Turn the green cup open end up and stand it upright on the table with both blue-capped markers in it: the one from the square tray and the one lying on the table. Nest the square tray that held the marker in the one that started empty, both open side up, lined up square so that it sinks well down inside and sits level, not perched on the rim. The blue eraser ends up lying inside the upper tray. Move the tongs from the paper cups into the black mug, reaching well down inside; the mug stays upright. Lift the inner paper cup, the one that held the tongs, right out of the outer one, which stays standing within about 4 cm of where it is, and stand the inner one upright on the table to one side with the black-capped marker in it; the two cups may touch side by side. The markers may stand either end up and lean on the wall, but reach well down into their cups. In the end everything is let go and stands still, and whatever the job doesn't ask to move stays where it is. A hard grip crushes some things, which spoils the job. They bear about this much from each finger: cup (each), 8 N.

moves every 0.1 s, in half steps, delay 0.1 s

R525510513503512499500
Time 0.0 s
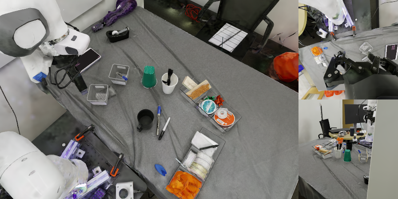C563 R437636331503599483442516580084e386553234

R550520526508524498500
R550520526508524498500
R564526530507526500500
R572530536507528500500
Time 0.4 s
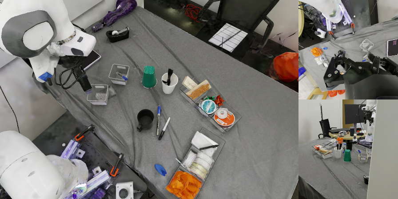C563 R442638334503599485449514585084e387552237

R580532541510530499500
R586532544510530499500
R588532548510530499500
R590528549507530500500
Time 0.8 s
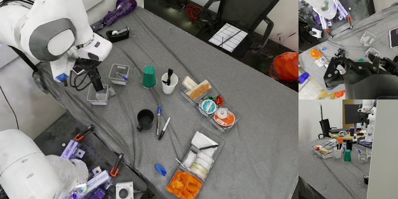C563 R452643339501600490461509592084e390549245

R591528550507530500500
R593528551508530498500
R593530551508530498500
R594530550507530497500
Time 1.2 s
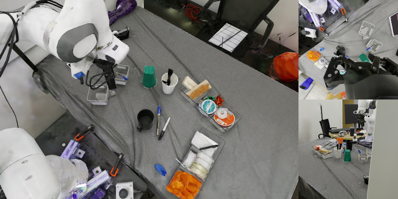C563 R464648345500600495475505597084e397545254

R594530550507532497500
R594530550508530498500
R594532550508530498500
R596532551508530498500
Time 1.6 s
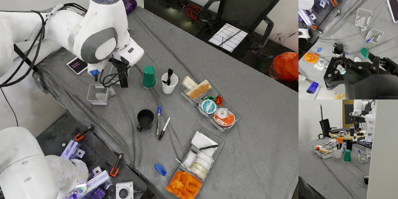C563 R476652352501600499490501599084e406543263

R594532550508530498500
R596532551508530498500
R596534551508532498500
R597534549507530497500
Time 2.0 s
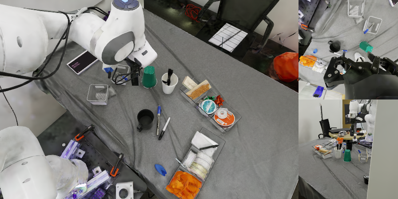C563 R488657358501600504504496600084e417544271

R597534549507530497500
R596536551508530498500
R596536551508530498500
R596538551508530498500
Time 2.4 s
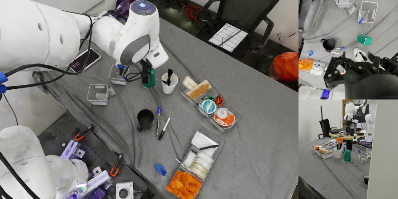C563 R500663364503600508519492598084e428546277

R592536549508530498500
R586534544508528498500
R572528536507522497500
R559526530505520496500
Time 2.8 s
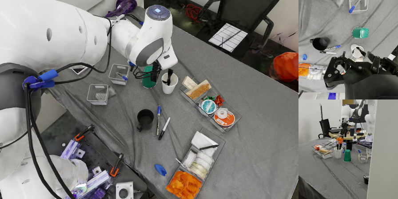C563 R511668370504599511532488594084e438549283

R548524525504518498500
R539522520504516498500
R534518517504514498500
R531514515503512495500
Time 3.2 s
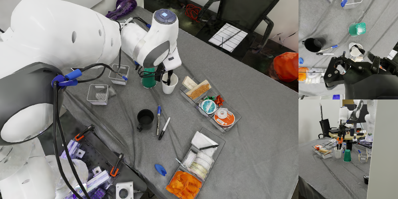C563 R517672373505599513540486591084e443552287

R528512513503510495500
R526512512502510497500
R524512510502510497500
R524510510502510497500
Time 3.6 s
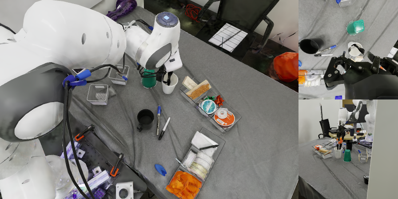C563 R519675375506599514544485588084e445554288

R521506508502506497500
R516502508
R513498506
R511498505
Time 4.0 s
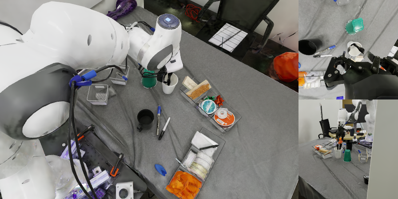C563 R521676375506599515546484587084e447555289

R511498505
R510498504
R505500503
hold
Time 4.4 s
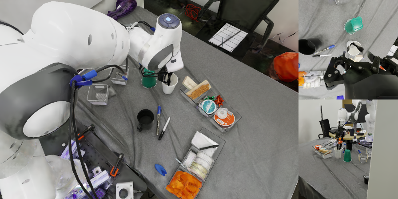C563 R522676376507599515546483587084e447555289

hold
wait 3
R503520502
R506542506500502500500
R508560510
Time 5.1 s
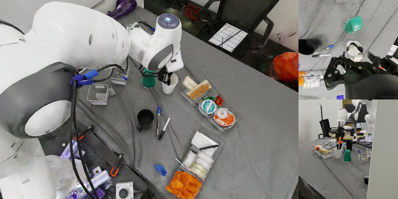C563 R522677376508599515547483587084e448555290

R506572513
R508568514
R508560514
R508536510
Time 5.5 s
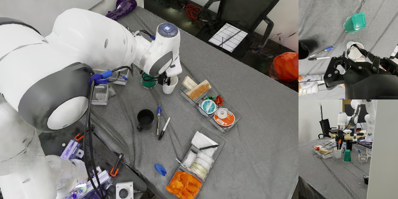C563 R523687377508599515547483587084e452559293

R506516506
R505502503
R502496501
R500496500500500500460
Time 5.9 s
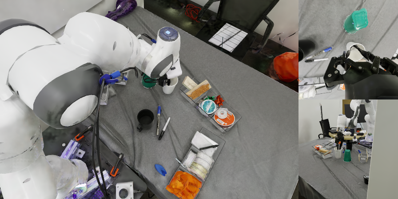C563 R524690378508599515547483586084e454561295

R498496499498500499460
R498498499498500499460
R498498499500500500460
R498498496500500500460
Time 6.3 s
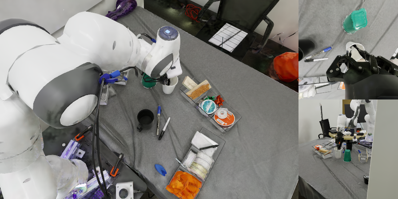C563 R524690379508599515547483587057e454561295

R498500496499500502460
R496500495499500502460
R496500495499500502467
R496500495499500502477
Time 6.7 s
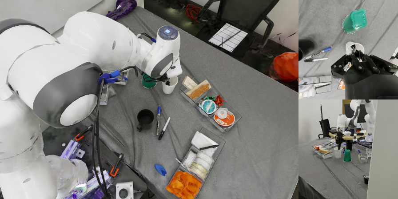C563 R524690379509598515547483587021e454561295

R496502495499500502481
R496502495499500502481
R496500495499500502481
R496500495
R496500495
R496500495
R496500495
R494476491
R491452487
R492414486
